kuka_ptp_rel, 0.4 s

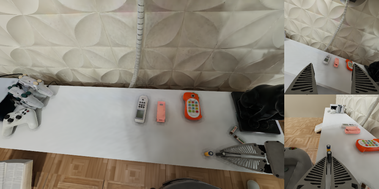R joints -25 -46 -47 -80 22 1 59, 462 -23 36, 4 83 -55, 100 -5 0, 12. L joints 123 -18 -13 -166 -19 29 -12, 342 276 228, 92 2 -39, 14 -94 30, 119. Camera 408 233 565, 47 11 -87, 9 -99 -8

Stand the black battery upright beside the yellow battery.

R: PTP_REL {A1 0.92, A2 -0.72, A3 -1.62, A4 -0.44, A5 0.77, A6 -0.26, A7 -0.85}
R: GRIP(29.0)
